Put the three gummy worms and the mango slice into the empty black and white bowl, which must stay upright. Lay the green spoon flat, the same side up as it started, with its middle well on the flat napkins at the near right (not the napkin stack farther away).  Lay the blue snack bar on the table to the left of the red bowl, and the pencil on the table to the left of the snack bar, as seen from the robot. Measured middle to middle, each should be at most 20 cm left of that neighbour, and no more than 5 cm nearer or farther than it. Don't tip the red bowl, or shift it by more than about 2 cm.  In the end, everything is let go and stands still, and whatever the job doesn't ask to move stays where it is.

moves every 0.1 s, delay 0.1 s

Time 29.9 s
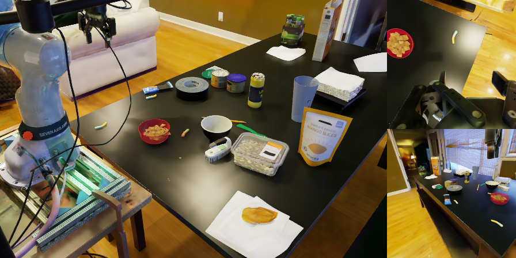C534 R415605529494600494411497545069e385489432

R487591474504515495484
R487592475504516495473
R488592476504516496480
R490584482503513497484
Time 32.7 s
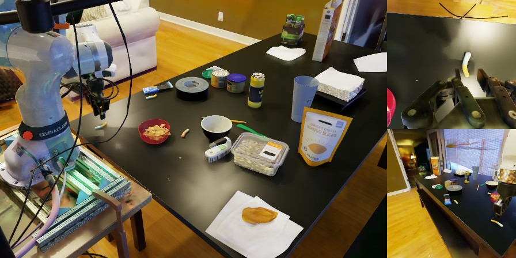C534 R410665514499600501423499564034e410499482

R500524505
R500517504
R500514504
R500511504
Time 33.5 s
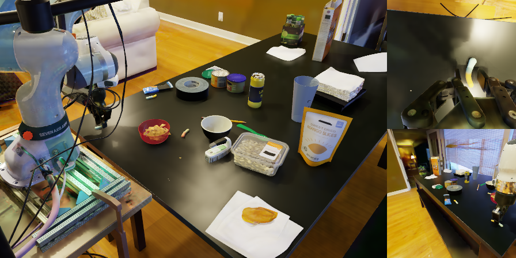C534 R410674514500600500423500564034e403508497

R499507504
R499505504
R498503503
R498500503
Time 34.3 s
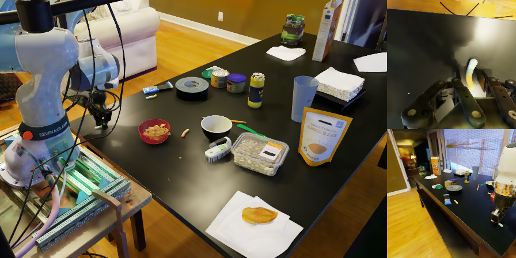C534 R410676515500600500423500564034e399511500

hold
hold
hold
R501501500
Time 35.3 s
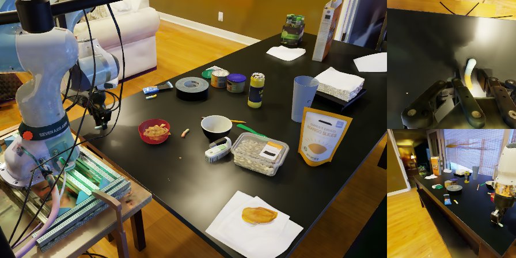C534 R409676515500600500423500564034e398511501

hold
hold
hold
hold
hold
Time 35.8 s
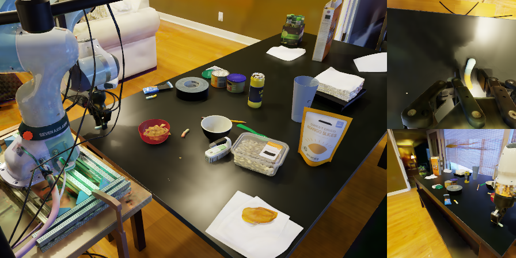C534 R409676515500600500423500564034e398511501

hold
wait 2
R500501499500499500466
R500501499500499500466
R500501499500499500469
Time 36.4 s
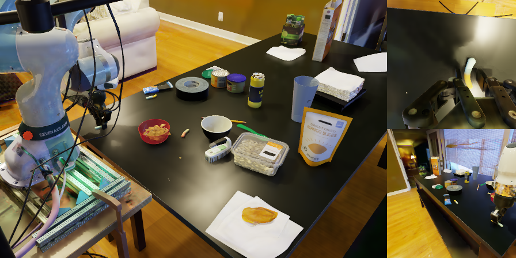C534 R410676515501600500424500564022e398511501

R500500500500500500478
R500500500500500500484
R500500500500500500484
R500500500500500500484
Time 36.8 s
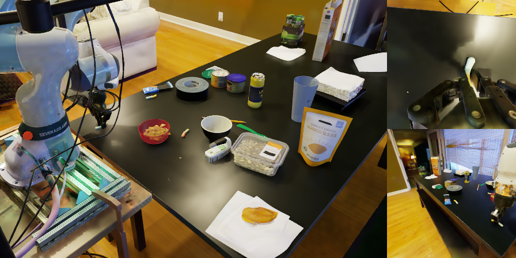C534 R410676515501600500424500564015e400510499

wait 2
R500488501
R500475502
R503450504
R507425506
R533409504502502498490e493424359
R556399493501502496490e451429354
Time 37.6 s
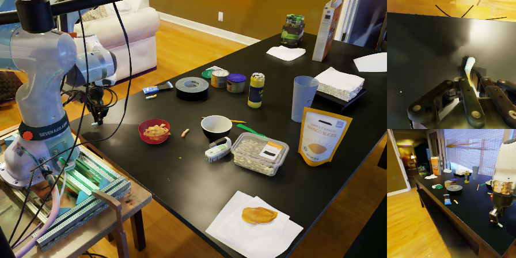C534 R407670520497600501425497566015e409503489

R580410476499503496490e445441373
R596422463497504497490e451453392
R612436453497505498490e466466413
R624450449498506499490e482478435
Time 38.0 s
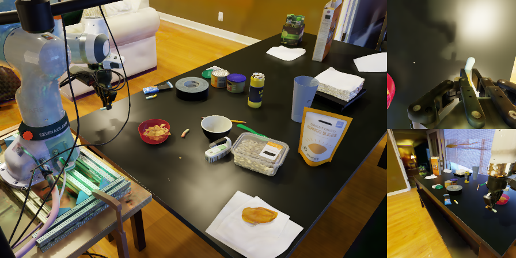C534 R422656522499600501428499570015e410494471

R625464450499506499490e499488456
R614477457499506499490
R597487469498505499490
R588493478498504500490
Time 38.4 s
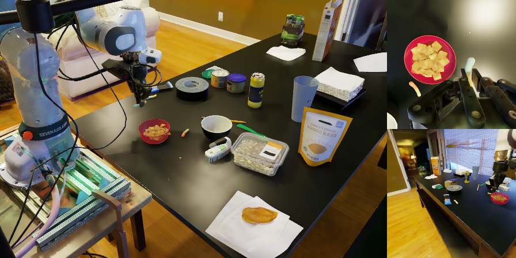C534 R458648509501600502435499576015e413491460

R587496482498504501490
R590498482498504501490
R593499481498505501490e547517499
R594499480498505501490e548519498
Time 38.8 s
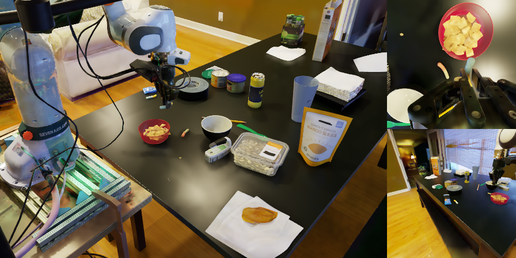C534 R483647505501600502440499580015e423494460

R593500480498505501490
R592501481498504501490
R578509486498503502490
R567517487498502501490
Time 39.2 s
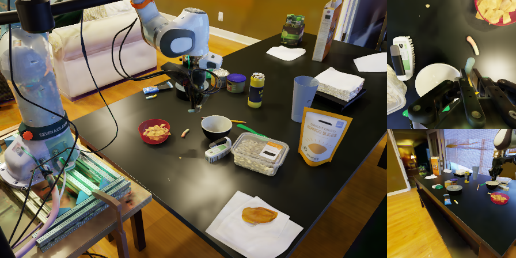C534 R508648500501600502446499584015e436500461

R545522490
R528522492
R516513494
R512502495
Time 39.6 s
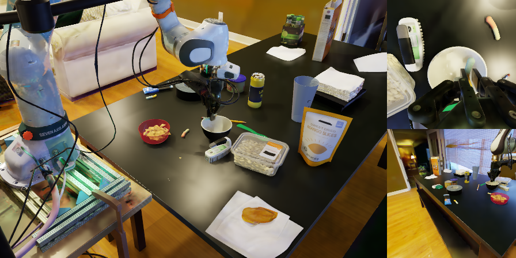C534 R517657499499600501448498585015e445507462

R512493494
R511488494
R510487493
R507488493
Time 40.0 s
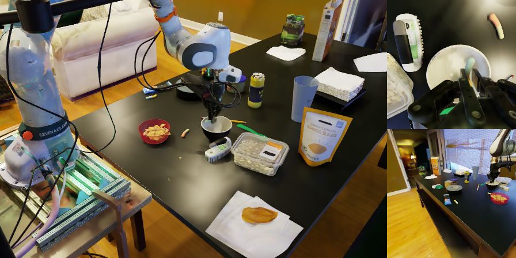C534 R519658499500600501447499585015e447509463

R503490493
R499493495
R496495498
R494498499
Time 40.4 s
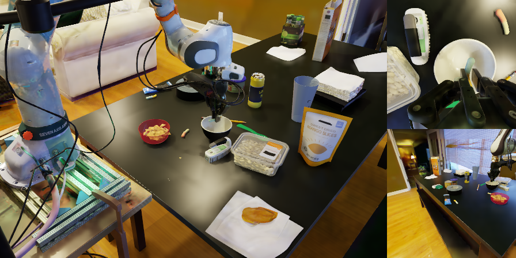C534 R521656497502600501446500584015e447508462

R494500499
R495500500
R496500501
R498500501
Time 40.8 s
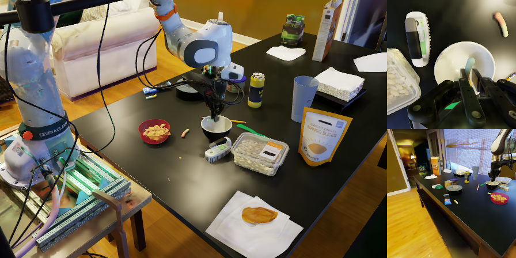C534 R520656497501600500446500584015e446507462

R499500502
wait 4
R502511500
R504522500
R506536500
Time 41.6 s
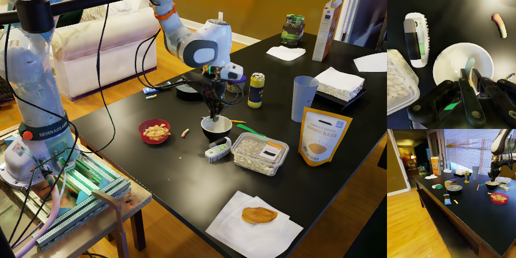C534 R519656497500600500446500584015e447508462

R509549501
R513549502
R516544502
R516532502
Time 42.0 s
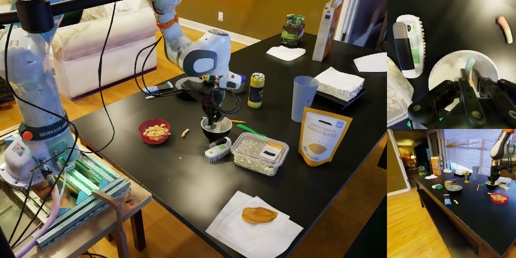C534 R518666497498600500446499584015e451513463

R516520502
R514512502500501497514
R513508502500501497514
R512494501500501497514
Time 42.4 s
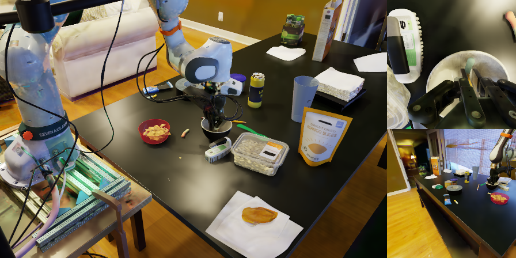C534 R519669497498600500446499584022e454515464

R510480501500501498508
R508453501
R504428500
R489418516499501500538
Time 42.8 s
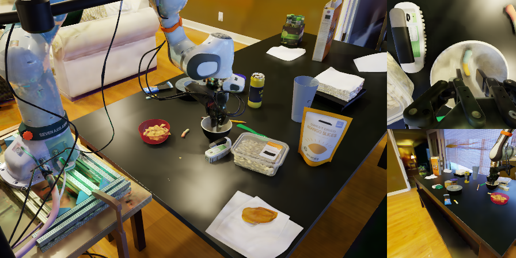C534 R523662498501600500446500584030e450512463

R474417531500501500538
R454442553500502501535
R441468567500502501526
R435490574500503502518
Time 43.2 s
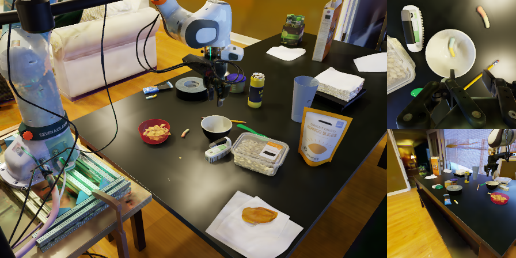C534 R516640511502600500446501584058e438502463

R436501575500503502509
R441504573500503502500
R446503572499503501500
R449502572
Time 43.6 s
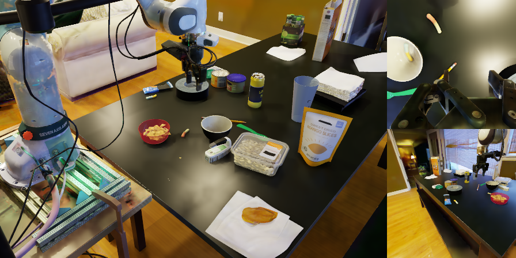C534 R496640535501600501448500585068e432501470

R451503575
R453504578499503501500
R454506580499503501500
R455507581499503501500
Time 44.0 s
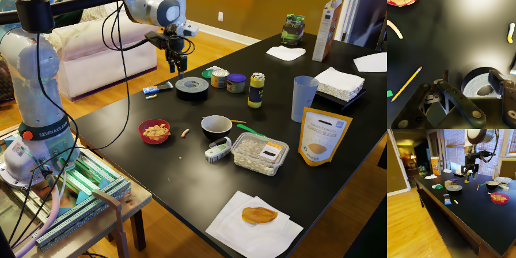C534 R479639557501600501449500586068e428503478

R455508582499503501500
R455510582499503501500
R455512582499503501500e495534549
R464525570499503501500e498539549
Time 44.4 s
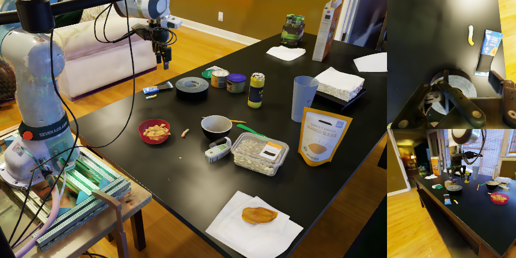C534 R463638581501600501451500587068e426508488

R472538559498502501500
R487544537498502501500
R499544522
R507532511
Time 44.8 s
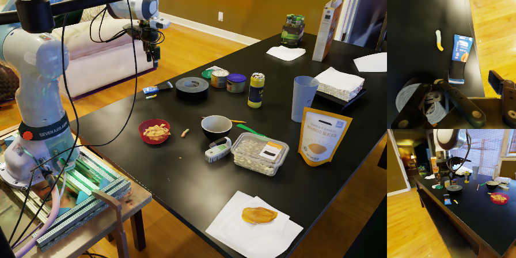C534 R453647594500600500452500588068e425516497

R510519508
R508509507
R505505507
R503504505
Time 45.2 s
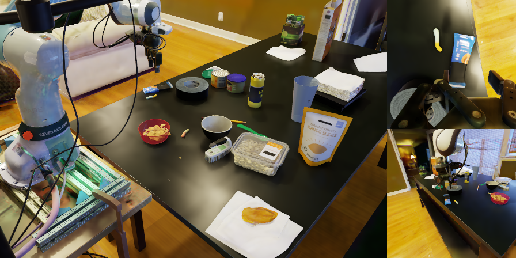C534 R455651594500600499452501588068e427520500

R502505504
R502506503
R502505503
R501504502
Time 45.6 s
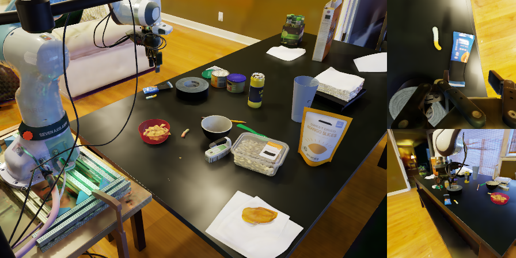C534 R456652595500600499453501588068e427520501

R501502502
hold
hold
hold
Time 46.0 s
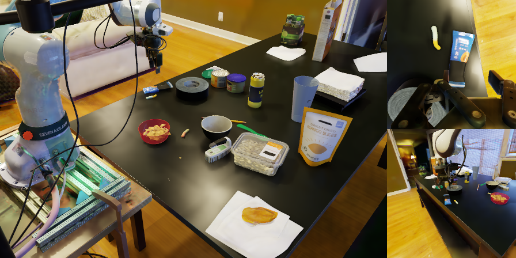C534 R456652596500600499453501588068e427521502

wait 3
R501513498500503500500
R503527497500506500500
R504539496500509500500
R504544496500509500500
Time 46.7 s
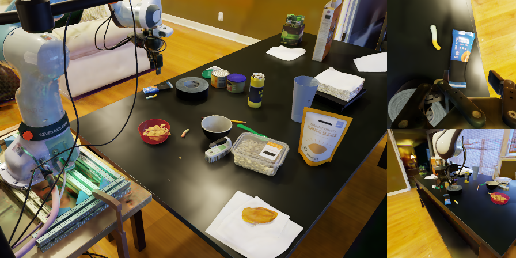C534 R457657595501600499457501590068e428523503

R503536498500507500500
R502530501501504500500
R502523503
R501519503
